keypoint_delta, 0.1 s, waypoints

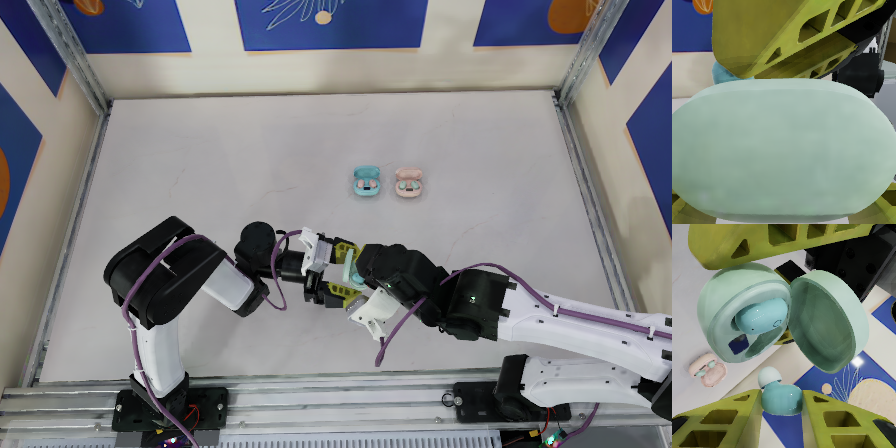R 48 765 383, -42 58 69, -75 -66 9, 20. L 28 820 372, 98 1 -17, -17 -1 -98, 58. Camera 959, -1 86 51, 100 2 0

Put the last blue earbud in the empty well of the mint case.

R495509500499500499506506501 L500499500502500510498501490
